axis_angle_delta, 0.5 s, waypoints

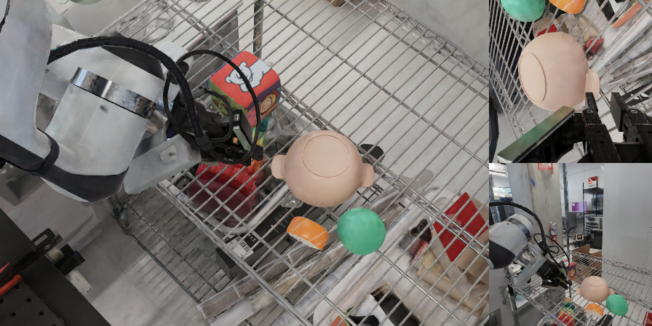R 644 54 41, 50 -53 -68, -48 49 -73, 22. Camera 338 -246 837, 32 33 -89, 71 -70 0

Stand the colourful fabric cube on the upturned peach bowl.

position: 0.2 1.6 5.1; rotation: 0.22 0.60 0.77 7.2; gripper: 2.1
